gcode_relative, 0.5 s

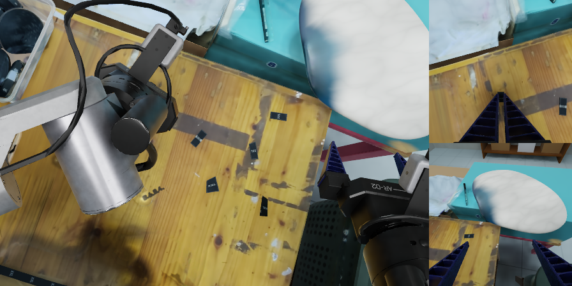R 436 -220 128, 81 12 -58, 15 -99 0, 102. L 448 107 32, 51 -13 -85, -26 -97 -1, 10. Camera 281 89 704, 17 -15 -97, 28 -94 19

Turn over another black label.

T1 G91 G1 X0.0 Y0.0 Z0.0 A0.0 B0.0 C0.0 S103.0
T2 G91 G1 X7.3 Y-2.3 Z1.1 A-5.8 B-20.4 C0.2 S9.3
